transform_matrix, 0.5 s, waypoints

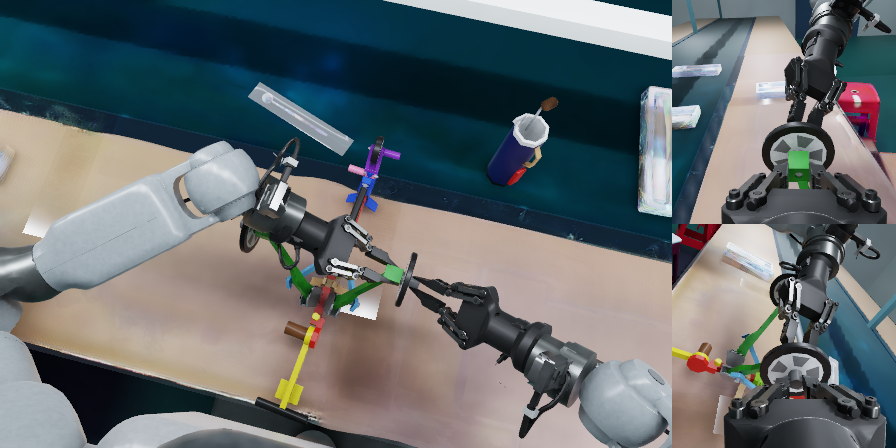R 323 -104 224, 34 83 -44, 86 -9 50, 17. L 329 -66 220, -11 -89 -44, -99 12 2, 22. Camera 136 -28 1060, 28 7 -96, 24 -97 0
right matrix: -0.369 0.864 0.343 0.323 0.554 -0.092 0.828 -0.104 0.746 0.495 -0.444 0.224; gripper: 0.017
left matrix: -0.039 -0.993 -0.115 0.329 -0.440 0.120 -0.890 -0.066 0.897 0.015 -0.442 0.220; gripper: 0.022

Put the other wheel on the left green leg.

right matrix: -0.371 0.865 0.339 0.321 0.550 -0.090 0.830 -0.103 0.748 0.494 -0.443 0.224; gripper: 0.001
left matrix: -0.039 -0.992 -0.116 0.328 -0.440 0.121 -0.890 -0.066 0.897 0.016 -0.441 0.221; gripper: 0.035
